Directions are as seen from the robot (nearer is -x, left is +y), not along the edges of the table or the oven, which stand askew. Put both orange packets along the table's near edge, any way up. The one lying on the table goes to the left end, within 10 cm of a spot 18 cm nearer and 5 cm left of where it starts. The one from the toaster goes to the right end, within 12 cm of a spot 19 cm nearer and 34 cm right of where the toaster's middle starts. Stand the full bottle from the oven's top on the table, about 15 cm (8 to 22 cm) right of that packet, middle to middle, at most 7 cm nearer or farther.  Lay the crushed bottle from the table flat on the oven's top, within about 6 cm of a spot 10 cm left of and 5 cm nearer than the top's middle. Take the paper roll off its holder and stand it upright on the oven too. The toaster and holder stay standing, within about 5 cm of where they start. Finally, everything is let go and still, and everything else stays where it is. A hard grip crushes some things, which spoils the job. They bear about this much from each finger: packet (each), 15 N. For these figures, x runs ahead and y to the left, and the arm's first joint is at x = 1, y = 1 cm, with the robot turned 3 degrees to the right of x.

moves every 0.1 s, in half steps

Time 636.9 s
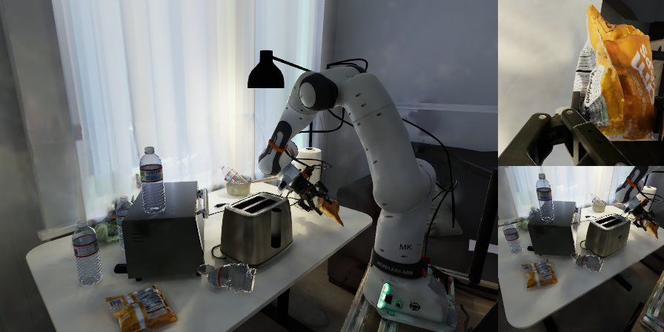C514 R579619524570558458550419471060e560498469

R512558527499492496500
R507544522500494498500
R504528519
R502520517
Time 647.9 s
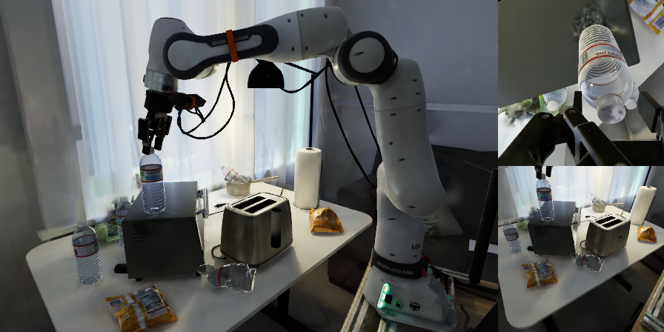C514 R429543456475597506478500402057e563482433

R487506503
R487504503500500500460
R487504503500500500460
R487504503500500500460
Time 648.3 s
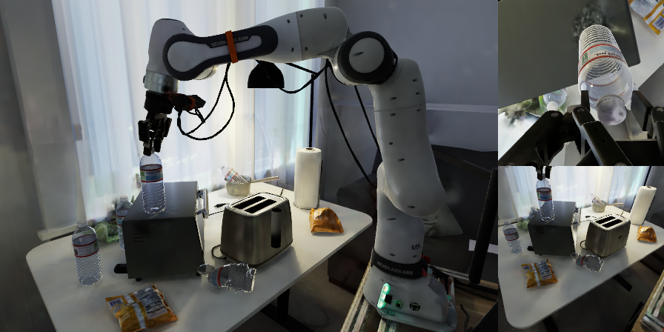C514 R428543456475597506478500402040e563482433

R489502504500500500460
R489498502500500500466
R493498503500500500473
R493498503500500500474
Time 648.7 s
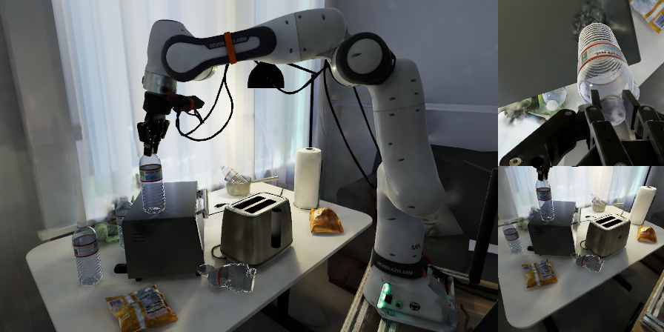C514 R427544456475597506478500402026e562483433

R496498501500500500474
hold
hold
hold
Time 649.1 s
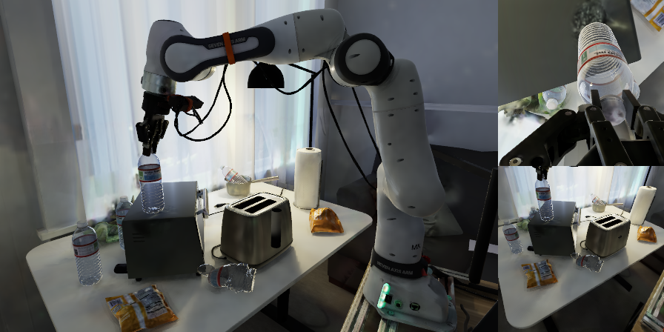C514 R426544456474596506478500402026e562483433

R504498501
R506492501
R506486501
R509472504
R511458505
R513444507
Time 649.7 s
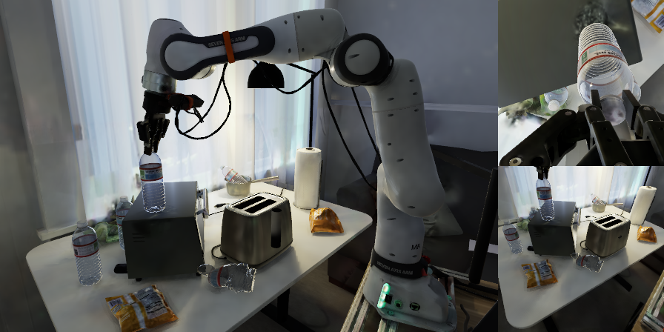C514 R427542457476597506478500403026e562483433

R513434505
R514438503
R512446501
R513460499
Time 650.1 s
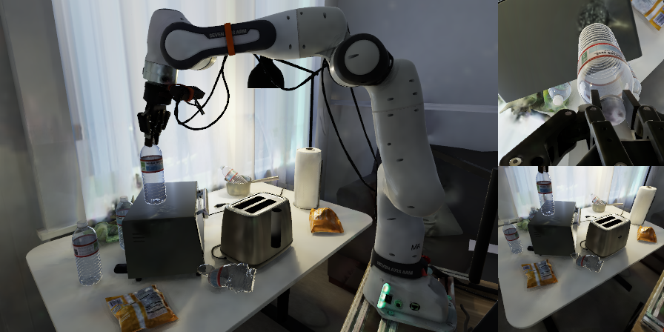C514 R428537458476597506477500403026e562483433

R511468496
R511474496
R511476494
R509476496
R509476496
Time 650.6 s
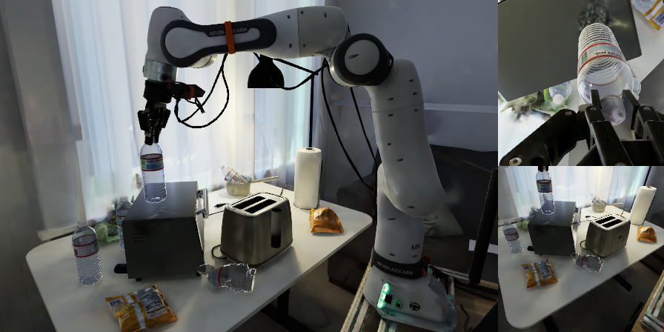C514 R428536458475597506477501403026e562483433

R509478496
R509484496
R507492495
R505500495
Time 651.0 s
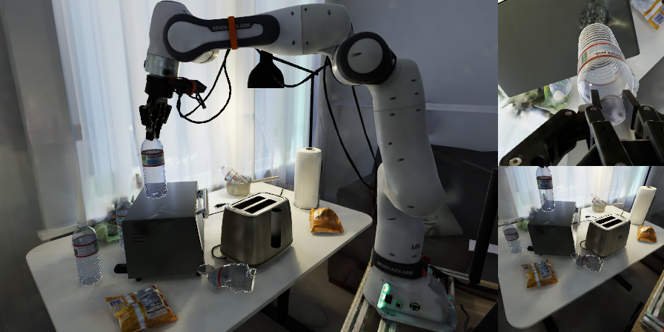C514 R429532458475596506478501402026e563482433

R503506497
R501508496
R500508498
R500506498
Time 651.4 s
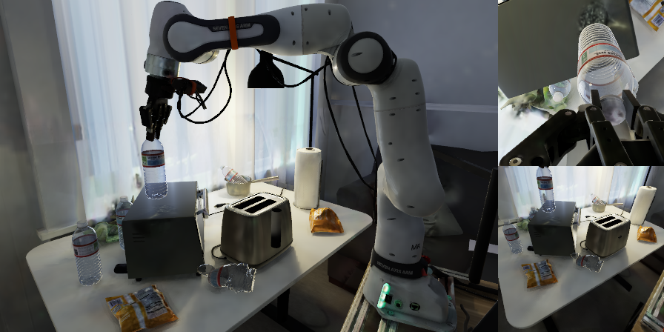C514 R429533458475597506478501402026e563482433

hold
hold
hold
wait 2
R507498506500502502490
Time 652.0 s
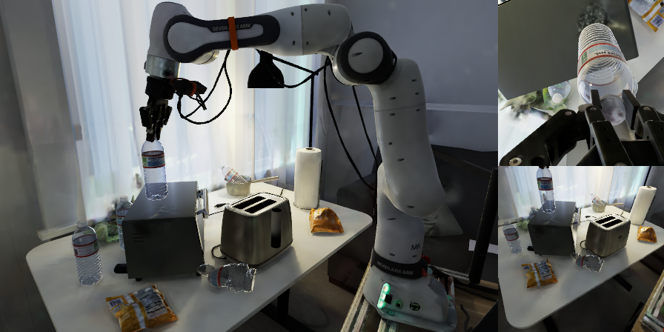C514 R429534458475597506478500402026e564482433

R516498512500504502490
R538498523500510500490
R556498533500514500490
R582500545500520500490
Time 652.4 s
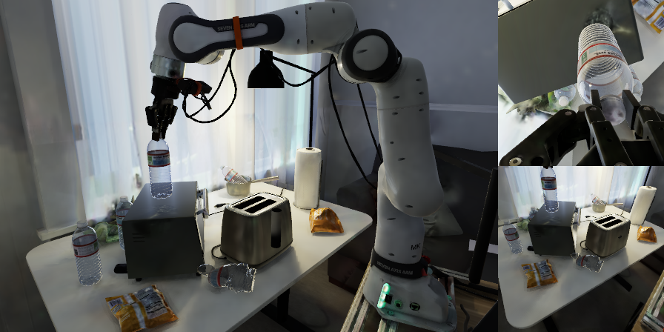C514 R434533461475597506475500403026e568480433

R602500555500526502490
R627500567500532502490
R644500573500534502490
R654500575500536500490
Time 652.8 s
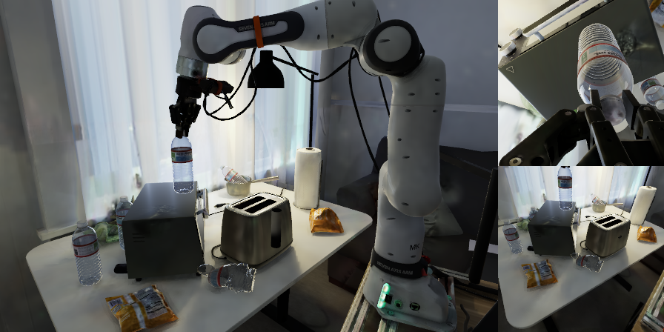C514 R450533471476597509463500407026e581476432

R657502576502538500490
R655502577502538502490
R653504579503538503490
R650504580504538501490
